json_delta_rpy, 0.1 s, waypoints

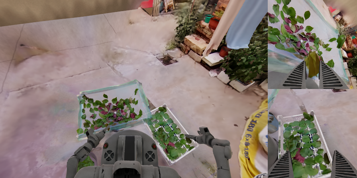R 344 -560 584, 56 14 -82, 24 -97 0, 119. L 401 208 575, 77 -34 -54, 24 -64 73, 39. Camera -68 -20 1695, 64 -1 -77, 0 -100 1

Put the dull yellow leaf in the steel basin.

{"right": {"position": {"x": 0.2, "y": -0.6, "z": 0.7}, "rotation": {"roll": 0.1, "pitch": -0.4, "yaw": -0.1}}, "left": {"position": {"x": -89.9, "y": 70.2, "z": -50.0}, "rotation": {"roll": 3.8, "pitch": 7.5, "yaw": 5.1}, "grip": 0.30}}
